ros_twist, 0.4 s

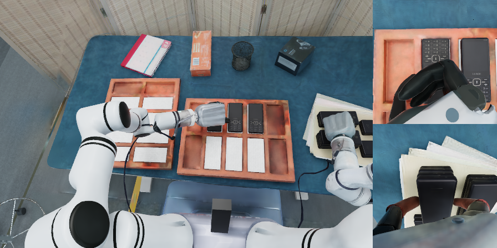R 367 -389 57, 1 -26 -97, 100 3 0, 55, tips -6 86 129, -14 136 147, -18 83 83, -33 84 73, -48 86 62. L 438 33 49, 33 -1 -94, -2 -100 0, 66, tips 12 82 131, 27 138 147, 33 80 94, 46 78 77, 62 74 66. Camera 3 2 889, 43 15 -89, 9 -99 -12

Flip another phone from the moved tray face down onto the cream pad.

right_twist: {linear: {x: 0.000, y: 0.000, z: 0.000}, angular: {x: 0.00, y: 0.00, z: 0.00}}
right_gripper: {position: 0.073}
right_thumb: {thumb_x: 0.000, thumb_y: -0.011, thumb_z: 0.010}
right_index: {index_x: 0.001, index_y: 0.006, index_z: 0.000}
right_middle: {middle_x: 0.000, middle_y: 0.000, middle_z: 0.000}
right_ring: {ring_x: 0.000, ring_y: 0.000, ring_z: 0.000}
right_little: {little_x: 0.000, little_y: 0.000, little_z: 0.000}
left_twist: {linear: {x: 0.003, y: -0.003, z: -0.029}, angular: {x: 0.02, y: 0.00, z: 0.01}}
left_gripper: {position: 0.064}
left_thumb: {thumb_x: 0.000, thumb_y: 0.000, thumb_z: 0.000}
left_index: {index_x: 0.000, index_y: 0.000, index_z: 0.000}
left_middle: {middle_x: 0.000, middle_y: 0.000, middle_z: 0.000}
left_ring: {ring_x: 0.000, ring_y: 0.000, ring_z: 0.000}
left_little: {little_x: 0.000, little_y: 0.000, little_z: 0.000}
